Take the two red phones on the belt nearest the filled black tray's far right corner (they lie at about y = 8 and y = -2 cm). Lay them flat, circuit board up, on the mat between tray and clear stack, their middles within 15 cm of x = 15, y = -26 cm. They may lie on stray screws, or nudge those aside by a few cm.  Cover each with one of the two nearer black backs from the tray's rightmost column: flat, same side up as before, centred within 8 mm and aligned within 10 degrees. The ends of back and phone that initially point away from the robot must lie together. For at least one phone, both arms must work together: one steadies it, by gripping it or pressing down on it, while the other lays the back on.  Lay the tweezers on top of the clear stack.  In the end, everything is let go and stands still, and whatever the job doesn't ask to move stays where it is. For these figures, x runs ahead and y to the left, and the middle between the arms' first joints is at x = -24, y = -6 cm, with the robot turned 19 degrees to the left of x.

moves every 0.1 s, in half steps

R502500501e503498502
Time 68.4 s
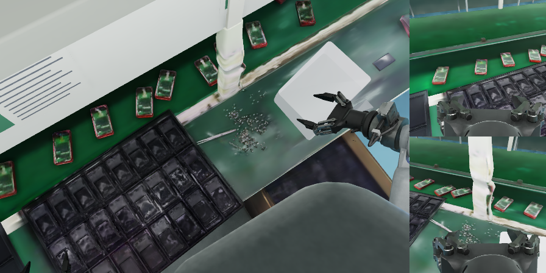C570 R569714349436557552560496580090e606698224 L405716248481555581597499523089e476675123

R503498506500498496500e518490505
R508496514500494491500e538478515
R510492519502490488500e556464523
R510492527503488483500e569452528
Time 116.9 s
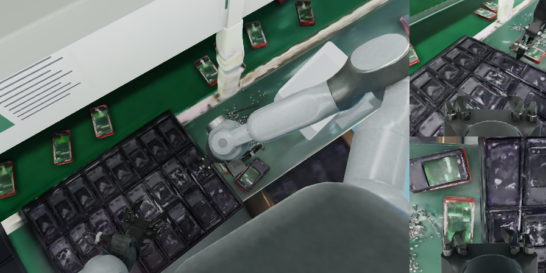C570 R507763323492599510418499442069e589637332 L464744284523570568595499469074e385654184

R466494515487500490500
R479496509494500494500
R484502512498500496500
R491506504496500495500
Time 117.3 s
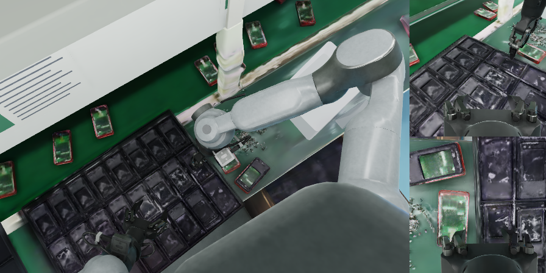C570 R503763324496600504418499442069e582637334 L464744284523570568595499469074e385654184

R490508506498500496500
R492508502496500495500
R493508500496500495500
R491508504498500496500
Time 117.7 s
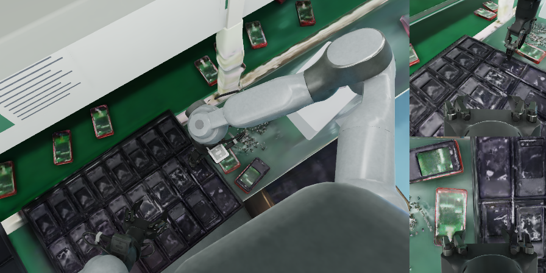C570 R502765324499600501418500442069e579638335 L464744284523570568595499469074e385654184

R492508502
R496504502
hold
hold
hold
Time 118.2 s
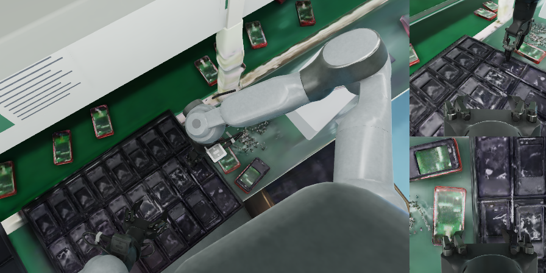C570 R501765324500600500418500442069e577638336 L464744284523570568595499469074e385654184

R500504500498500499460
R499508502498500499460
R496510502500500500460
R496510500500498500475
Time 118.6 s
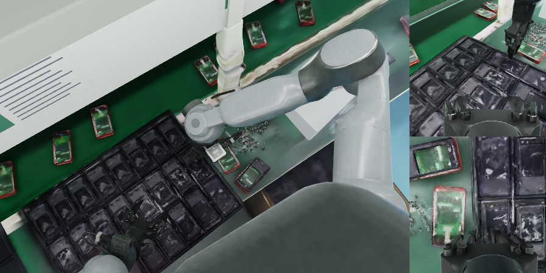C570 R501767324501600499419500442024e576639336 L464744284523570568595499469074e385654184

R497510501500498500487
R499510502
R500510500
R500508500
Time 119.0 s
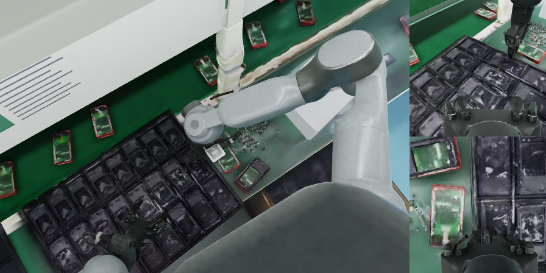C570 R500768324500600499419500441015e575640336 L464744284523570568595499469074e385654184

R500508500
R500508500
R500508500
R500506500
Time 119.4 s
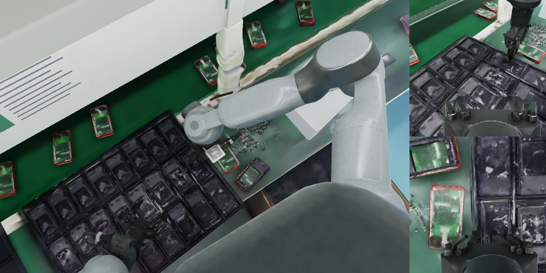C570 R500769324501600499419500441015e575640336 L464744284523570568595499469074e385654184

R500506500
R500506500
R501508503
R501508503
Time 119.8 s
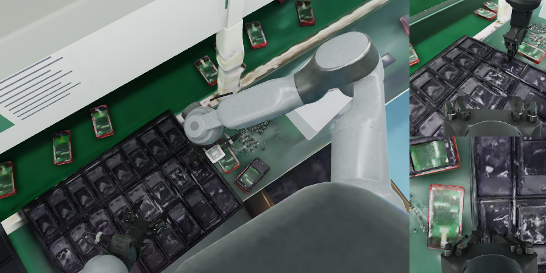C570 R500770324500600499419500441015e575641336 L464744284523570568595499469074e385654184

R502506501
R500500500
hold
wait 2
R500500500500500500486
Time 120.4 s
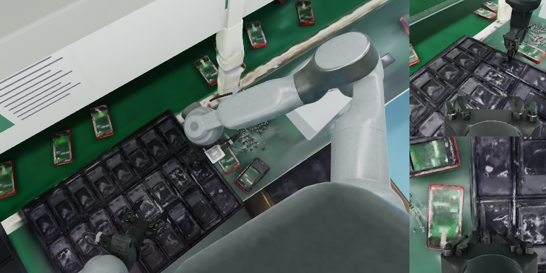C570 R500771324500600499419500441012e575641336 L464744284523570568595499469074e385654184

R500500500500500500486
R500500500500500500493
R500500500500500500493
R500500500500500500493
R500492500
R500484500
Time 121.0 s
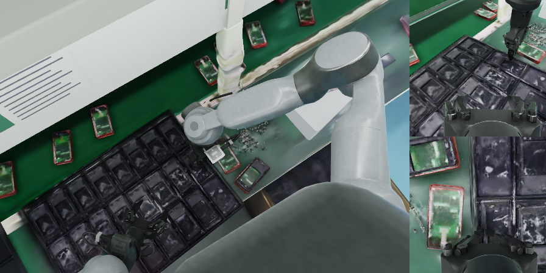C570 R500770324501600499419500441008e575640336 L464744284523570568595499469074e385654184

R501468503
R502456504
R523462513502504501493
R544476520501506503493
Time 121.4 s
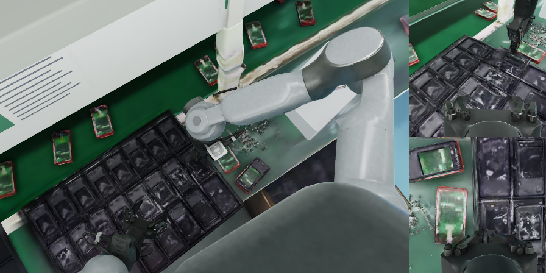C570 R503763325500600499418500442008e579637335 L464744284523570568595499469074e385654184

R563492527500508500493
R565500528500510500493
R539500516500506500493
R534500513500506500493
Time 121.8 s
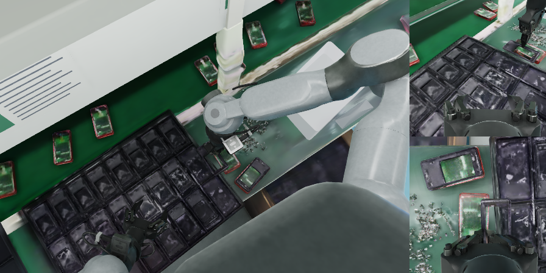C570 R513763329501600499416500446008e589635332 L464744284523570568595499469074e385654184

R534500513
R539502516500504500493
R527500509e520486493
R519504506500504500493e511488497
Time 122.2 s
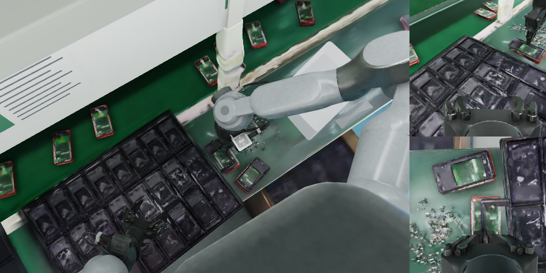C570 R519763331501600499415500448008e594634331 L464744284523570568595499469074e385654184

R514508508
R514510508
R512510507
R512510502500502500493
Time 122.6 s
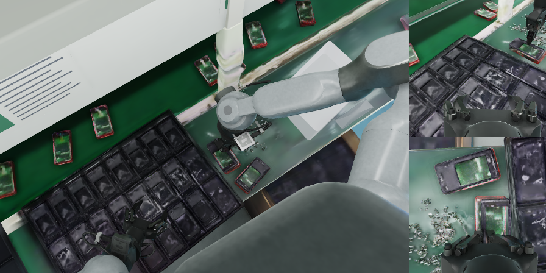C570 R521765332500600500414500449008e595633330 L464744284523570568595499469074e385654184

R512510502
R512508502
R511508504500502500493
R508506502
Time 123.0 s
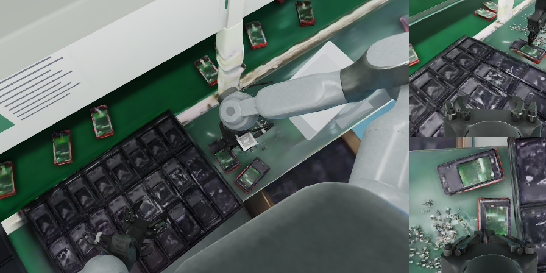C570 R522766333500600500414500449008e596634330 L464744284523570568595499469074e385654184

R506504501
R503502502
Re497492501
hold
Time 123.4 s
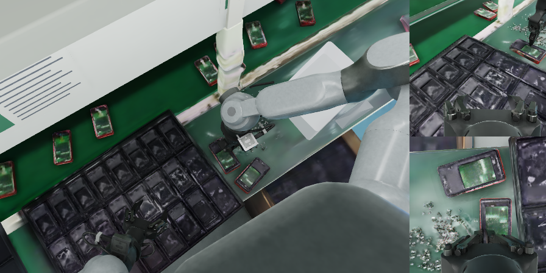C570 R523767333500600499414500449008e596633330 L464744284523570568595499469074e385654184

hold
R497498501
hold
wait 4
R498500499499500502514
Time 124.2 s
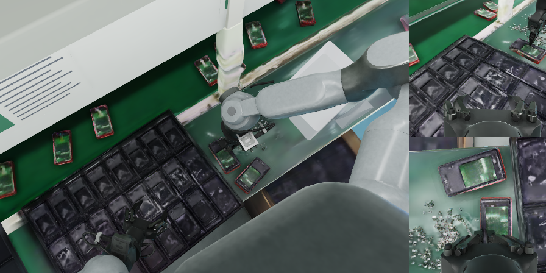C570 R523767333500600499414500450009e596633330 L464744284523570568595499469074e385654184

R500498500500500500511
R502476501500500500508
R502454501
R498436503
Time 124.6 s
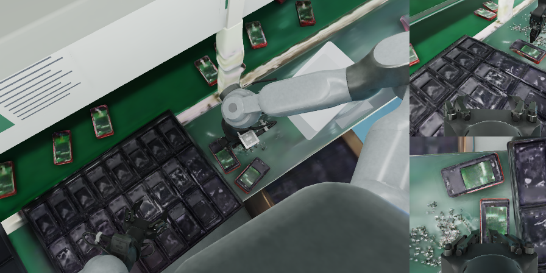C570 R523763332500600499414500449018e597631329 L464744284523570568595499469074e385654184

R497430505
R497428505
R498428503e521464487
R497456505e510474494
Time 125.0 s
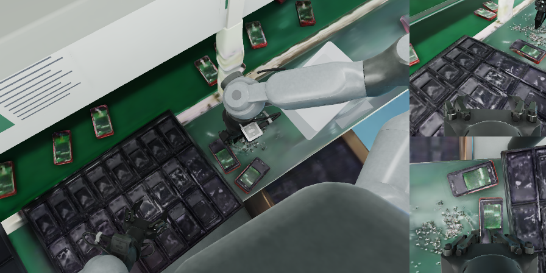C570 R523749332500600499414499450018e602625327 L464744284523570568595499469074e385654184

R499484506
hold
hold
hold
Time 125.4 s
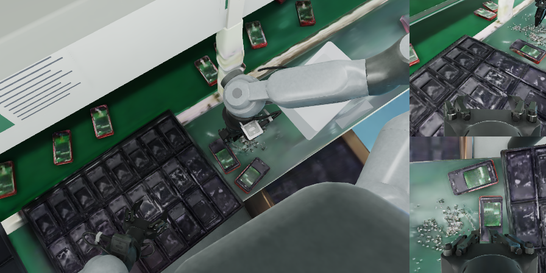C570 R523747333500600499414499450018e602624326 L464744284523570568595499469074e385654184

hold
hold
hold
hold
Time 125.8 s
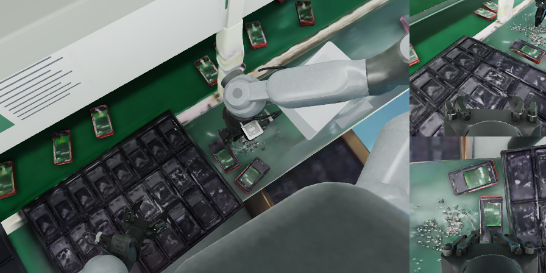C570 R523747333500600499414499450018e602624326 L464744284523570568595499469074e385654184

hold
hold
hold
hold
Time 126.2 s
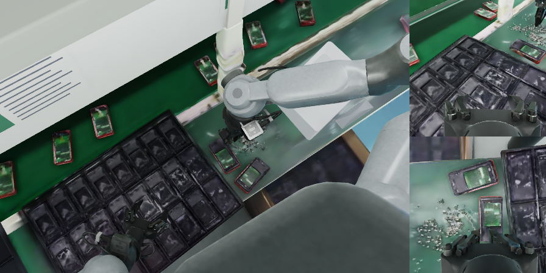C570 R523747333500600499414499450018e602624326 L464744284523570568595499469074e385654184

hold
hold
hold
hold
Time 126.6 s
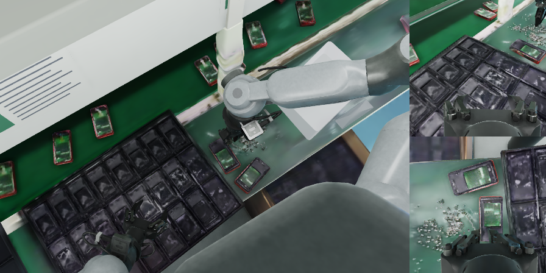C570 R523747333500600499414499450018e602624326 L464744284523570568595499469074e385654184

done
